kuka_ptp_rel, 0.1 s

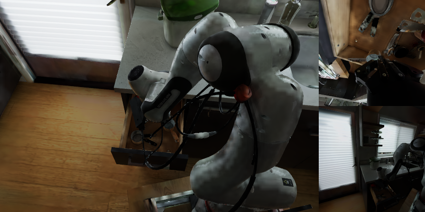R joints -17 21 35 -141 -47 137 142, 400 94 -68, -9 -35 -93, 99 6 -11, 6. Camera -125 238 881, 54 -11 -84, -19 -98 1

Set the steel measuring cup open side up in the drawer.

PTP_REL {A1 0.54, A2 1.15, A3 -0.81, A4 0.39, A5 -1.12, A6 0.46, A7 0.79}
GRIP(0.0)
